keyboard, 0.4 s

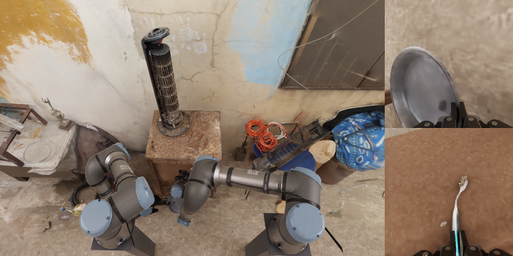R -90 1597 650, 14 78 61, 94 9 -33, 9. L -220 1674 483, 63 78 4, -78 63 -4, 7. Camera 1149, -2 83 56, 100 3 0

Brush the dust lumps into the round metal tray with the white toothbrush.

R> d8 r16 w9 i1 q6 l4 x9 L> x7
